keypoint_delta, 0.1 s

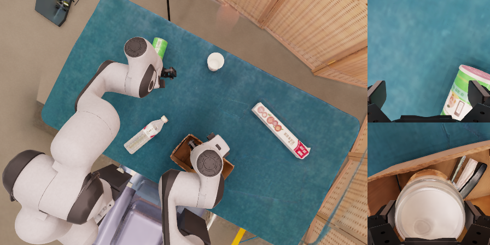R 62 1006 -83, -2 100 -1, 63 1 -78, 66. L -97 1071 231, 14 99 -7, -99 14 -3, 85. Camera 1196, 0 100 4, 100 0 0

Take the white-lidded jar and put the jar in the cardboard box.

R498550497530500473480499535 L484516513498497541489504513
